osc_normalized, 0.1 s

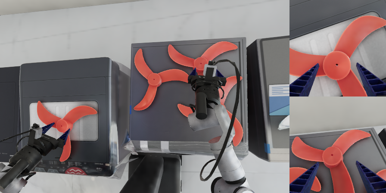R 626 -357 88, 78 -6 -62, -8 -100 -1, 89. L 344 325 163, 62 -16 -77, -29 -96 -3, 88. Camera 453 -238 894, 6 20 -98, 2 -98 -20

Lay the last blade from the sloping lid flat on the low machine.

[-0.058, -0.039, 0.041, 0.000, 0.000, 0.000, -1.00, 0.009, -0.003, -0.011, 0.000, 0.000, 0.000, -0.64]
